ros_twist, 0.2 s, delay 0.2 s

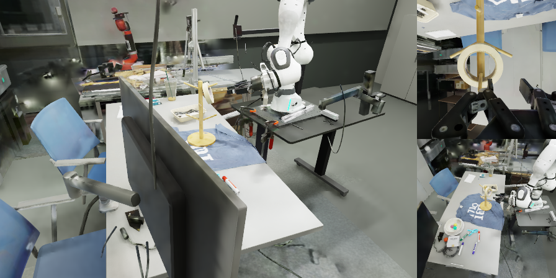R 473 102 321, 79 -54 -29, 57 82 1, 47. Camera 1166 1170 749, -41 -77 -49, -88 47 0

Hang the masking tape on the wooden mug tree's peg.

twist: {linear: {x: 0.002, y: 0.003, z: 0.000}, angular: {x: 0.00, y: 0.00, z: 0.00}}
gripper: {position: 0.047}
